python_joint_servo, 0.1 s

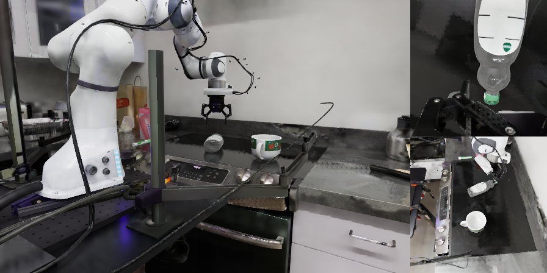R joints 1 47 3 -78 -4 122 -22, 718 43 99, -7 -3 -100, -47 89 1, 88. Camera -444 -625 295, 83 52 -19, 53 -85 0
arm.servo_j([0.023, 0.827, 0.059, -1.357, -0.072, 2.123, -0.391])
arm.gripper.move(0.088)

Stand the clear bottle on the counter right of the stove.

arm.servo_j([0.042, 0.858, 0.045, -1.298, -0.066, 2.078, -0.317])
